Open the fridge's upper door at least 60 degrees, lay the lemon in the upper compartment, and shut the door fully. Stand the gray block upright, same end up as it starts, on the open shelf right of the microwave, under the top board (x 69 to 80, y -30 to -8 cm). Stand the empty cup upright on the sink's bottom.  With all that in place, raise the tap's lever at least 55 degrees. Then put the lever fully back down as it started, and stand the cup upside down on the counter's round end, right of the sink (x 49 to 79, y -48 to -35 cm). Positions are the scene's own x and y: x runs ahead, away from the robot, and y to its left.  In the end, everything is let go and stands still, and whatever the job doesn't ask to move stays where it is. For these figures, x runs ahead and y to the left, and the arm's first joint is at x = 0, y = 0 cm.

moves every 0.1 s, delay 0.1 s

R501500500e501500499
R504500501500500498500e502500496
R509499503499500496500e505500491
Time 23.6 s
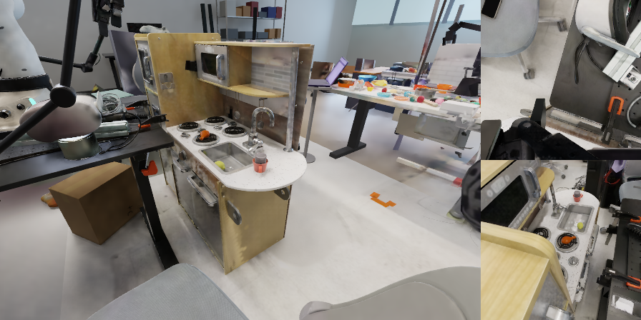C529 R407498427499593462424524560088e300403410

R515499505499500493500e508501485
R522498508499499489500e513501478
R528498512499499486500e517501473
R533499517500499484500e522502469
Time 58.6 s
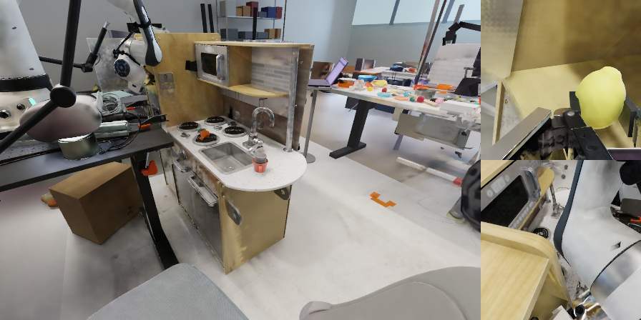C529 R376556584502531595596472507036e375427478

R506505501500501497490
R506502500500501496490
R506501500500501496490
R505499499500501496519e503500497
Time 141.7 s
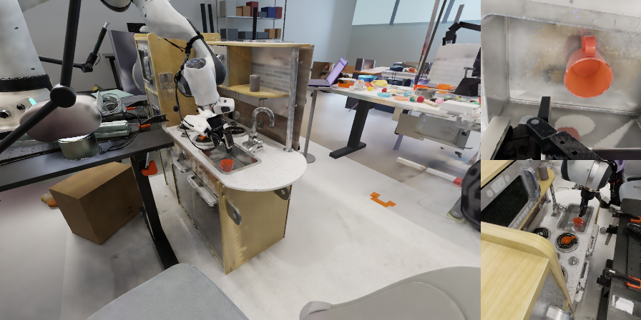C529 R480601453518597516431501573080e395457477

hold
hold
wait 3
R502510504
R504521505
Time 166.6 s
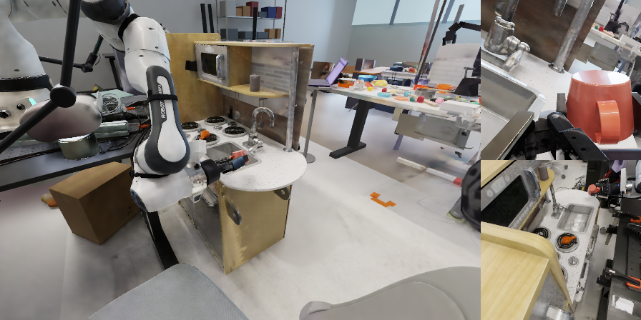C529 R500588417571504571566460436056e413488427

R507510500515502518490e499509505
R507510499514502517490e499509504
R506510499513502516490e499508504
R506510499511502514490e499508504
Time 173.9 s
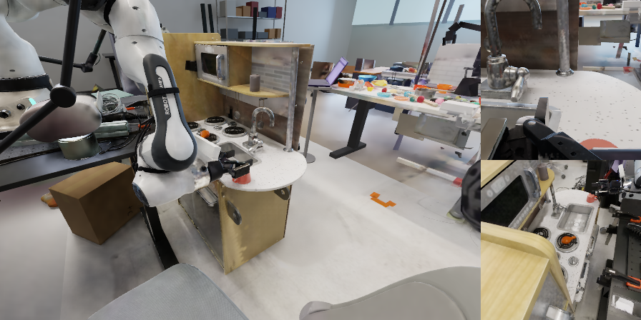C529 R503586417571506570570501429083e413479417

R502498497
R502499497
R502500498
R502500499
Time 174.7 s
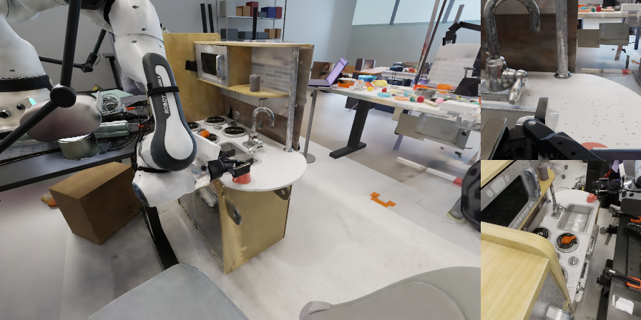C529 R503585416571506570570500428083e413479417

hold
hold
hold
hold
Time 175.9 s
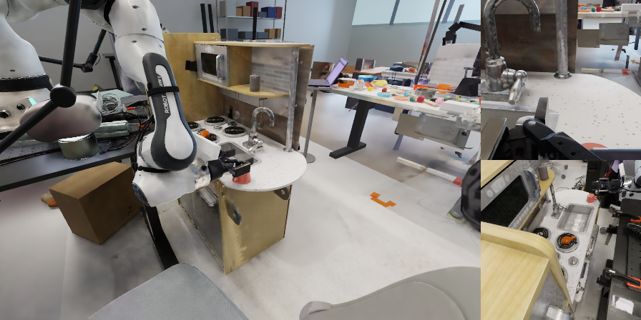C529 R503585416571506570570500428083e413479417

done
